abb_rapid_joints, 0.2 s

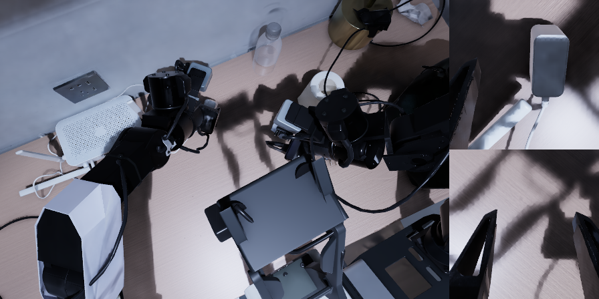R joints 47 80 -32 -26 -23 -11, 308 -132 166, 56 37 -74, 56 -83 1, 46. L joints -43 124 -106 11 11 22, 453 -29 102, 38 -45 -81, -76 -65 0, 72. Camera 242 25 735, 15 -8 -99, -48 -88 0
T_ROB_R: MoveAbsJ [46.7,79.5,-32.2,-26.5,-22.8,-11.2], vmax, fine, tool0;
T_ROB_R: g_MoveTo 45.8;
T_ROB_L: MoveAbsJ [-43.0,123.9,-106.1,11.2,10.5,22.3], vmax, fine, tool0;
T_ROB_L: g_MoveTo 71.7;

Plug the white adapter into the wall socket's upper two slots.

T_ROB_R: MoveAbsJ [47.6,77.5,-32.5,-25.9,-23.5,-10.4], vmax, fine, tool0;
T_ROB_R: g_MoveTo 46.3;
T_ROB_L: MoveAbsJ [-43.4,126.0,-109.4,13.1,10.5,22.8], vmax, fine, tool0;
T_ROB_L: g_MoveTo 71.6;
